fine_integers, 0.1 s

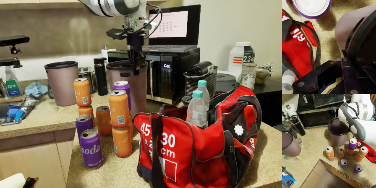R 606 104 261, 1 8 -100, 27 96 8, 5. Camera 95 -487 438, 63 70 -33, 73 -68 -5
60640,10410,26089,4210,31105,1226,521

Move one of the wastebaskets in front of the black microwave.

61627,9378,24230,4089,31093,1035,0
